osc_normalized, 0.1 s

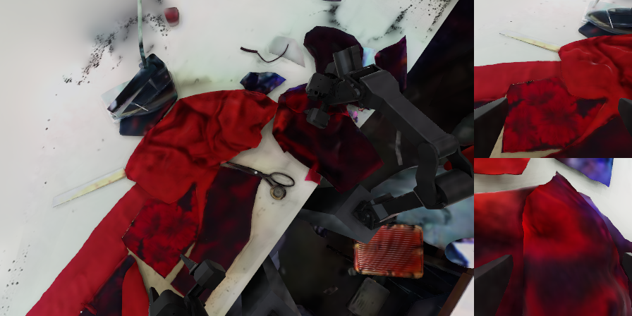R 383 -374 98, 41 5 -91, 34 -93 10, 86. L 349 231 293, 79 0 -62, -1 -100 -1, 86. Camera 354 12 836, 10 -11 -99, -74 -67 0

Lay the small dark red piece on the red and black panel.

[0.001, -0.003, -0.006, 0.000, 0.000, 0.000, -1.00, 0.000, 0.000, 0.000, 0.000, 0.000, 0.000, -0.99]
